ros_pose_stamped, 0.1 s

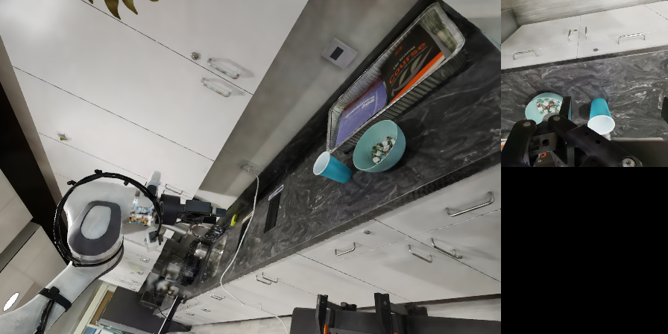R 312 70 408, 24 -3 -97, 9 100 -1, 88. Camera 70 -543 529, 57 80 -20, 25 -40 -88
pose: {position: {x: 0.3124, y: 0.0696, z: 0.4083}, orientation: {x: 0.042, y: 0.991, z: -0.008, w: 0.123}}
gripper: {position: 0.0880}

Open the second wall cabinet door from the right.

pose: {position: {x: 0.3251, y: 0.0689, z: 0.4138}, orientation: {x: 0.038, y: 0.990, z: -0.008, w: 0.136}}
gripper: {position: 0.0480}
